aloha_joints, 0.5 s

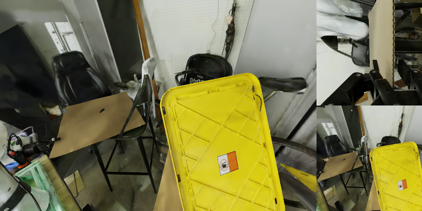R joints 79 67 16 -103 -67 74 85, 194 351 -50, 86 -51 -3, -4 -2 -100, 37. Camera 200 -497 544, 61 54 -58, 62 -78 -8
[1.378, 1.175, 0.275, -1.791, -1.165, 1.293, 1.486, 0.42]

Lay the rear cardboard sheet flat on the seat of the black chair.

[1.496, 1.218, 0.307, -1.626, -1.078, 1.197, 1.429, 0.88]
